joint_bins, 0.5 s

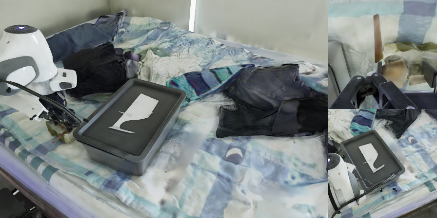R joints 7 -19 6 -146 6 130 0, 419 108 115, 3 5 -100, -14 99 5, 60. Camera 194 -504 657, 60 47 -65, 62 -79 0

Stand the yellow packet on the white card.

128 128 128 128 128 128 128 21
